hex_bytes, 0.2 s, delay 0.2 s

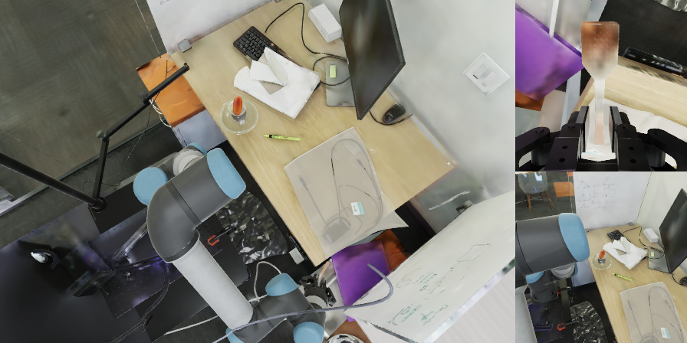R 209 1168 -13, 27 84 47, -83 -4 55, 17. Camera 1309, 0 95 31, 100 0 0

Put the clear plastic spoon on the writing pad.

95A70C96482380580FFFB
